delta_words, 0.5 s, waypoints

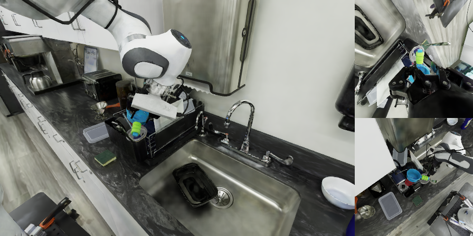R -153 341 578, -47 84 28, -88 -45 -12, 54. Camera 742, -1 51 86, 100 3 0

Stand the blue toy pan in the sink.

R left 24 down 53 away 21 ccw 1 tipright 1 open 1
